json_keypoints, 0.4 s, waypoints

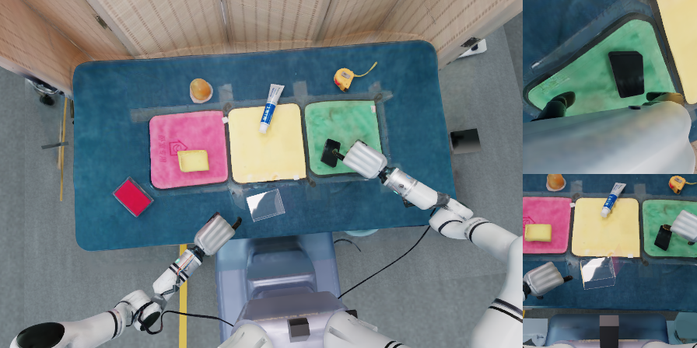R 446 -259 99, 19 6 -98, 55 82 16, 88, tips -13 75 144, -19 149 150, -26 80 94, -40 82 78, -56 83 70. L 251 180 67, -7 -16 -98, 54 -84 10, 101, tips 17 70 144, 29 160 145, 28 78 83, 42 83 73, 66 78 80. Camera 330 49 884, 11 -1 -99, -10 -99 0
{"right": {"points": [423.4, -266.3, 216.7, 416.6, -303.8, 90.7, 476.2, -215.0, 107.6], "thumb": [-12.9, 75.0, 143.7], "index": [-18.7, 149.3, 150.2], "middle": [-26.1, 80.2, 93.7], "ring": [-39.7, 82.1, 78.3], "little": [-56.0, 82.6, 70.0]}, "left": {"points": [259.8, 198.6, 185.3, 284.1, 129.1, 72.9, 218.5, 230.1, 61.3], "thumb": [17.0, 69.8, 143.8], "index": [28.8, 159.9, 144.6], "middle": [27.7, 78.4, 83.2], "ring": [42.1, 82.8, 72.8], "little": [65.9, 78.3, 79.5]}}

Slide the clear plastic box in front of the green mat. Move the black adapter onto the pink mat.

{"right": {"points": [441.7, -231.5, 198.7, 443.1, -283.5, 79.7, 488.3, -194.8, 83.1], "thumb": [-12.7, 77.6, 142.1], "index": [-19.3, 146.1, 150.6]}, "left": {"points": [261.0, 185.4, 175.9, 282.1, 117.2, 62.0, 220.1, 220.6, 52.8]}}
